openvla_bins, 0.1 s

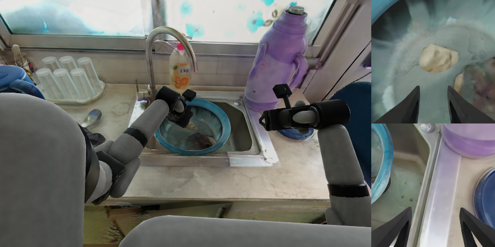R 299 -12 662, -16 4 99, 98 -12 16, 55. L -7 -10 785, 26 29 92, 83 42 -37, 31. Base. Camera 725, 3 -69 -72

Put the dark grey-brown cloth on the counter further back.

128 128 128 128 128 128 154 136 136 119 120 128 139 89 128 128 128
